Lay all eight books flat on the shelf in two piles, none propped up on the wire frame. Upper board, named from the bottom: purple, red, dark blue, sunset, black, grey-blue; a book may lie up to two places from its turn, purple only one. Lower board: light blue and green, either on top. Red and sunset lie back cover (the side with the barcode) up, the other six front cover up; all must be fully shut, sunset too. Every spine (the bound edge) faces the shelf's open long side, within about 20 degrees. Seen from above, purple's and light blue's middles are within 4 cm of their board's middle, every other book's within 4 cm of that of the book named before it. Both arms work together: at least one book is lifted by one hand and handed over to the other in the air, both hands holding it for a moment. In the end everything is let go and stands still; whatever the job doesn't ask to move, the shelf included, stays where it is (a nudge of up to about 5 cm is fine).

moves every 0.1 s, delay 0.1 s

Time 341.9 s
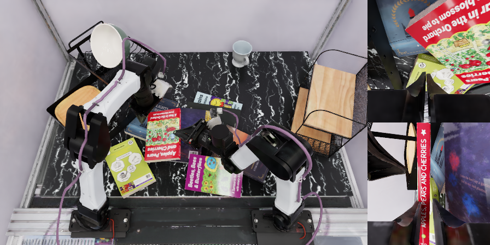C560 R490721367426520564532595506015 L460717377505600507577501436000

R507487494 L496497501
R508485494 L498503501
R508482495 L499503501
R507484496 L499503501
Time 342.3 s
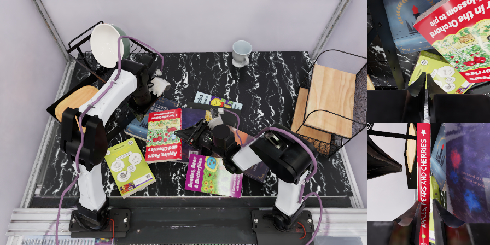C560 R491720366426521564532595506015 L459715377505599509577502436000

R506488496 L500503501
R506493497 L500503501
R506494497 L501503501
R505493497 L501503501
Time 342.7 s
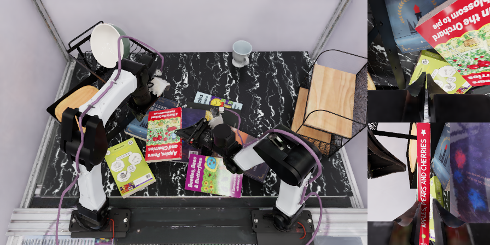C560 R491718366426521564532595506015 L459714377504600509577503436000

R505492497 L501503501
R504492498 L501503501
R502492499 L501502501
R500495500
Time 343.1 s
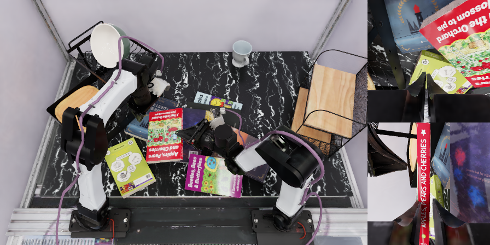C560 R492718365426521564532595506015 L459715377504600509577503436000

hold
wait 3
L501498501
hold
hold
